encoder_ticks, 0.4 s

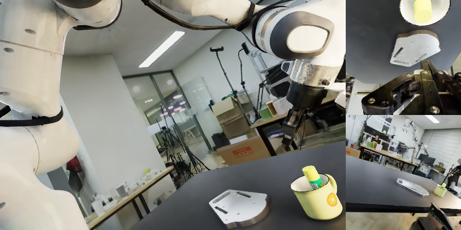R joints -63 40 27 -99 21 111 -136, 519 -252 211, 9 67 -73, -99 9 -4, 0. Camera -60 -474 378, 71 70 6, 65 -62 -44
1331,2506,2355,918,2285,3313,503,0

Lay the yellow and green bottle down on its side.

1366,2635,2330,1092,2205,3217,484,44
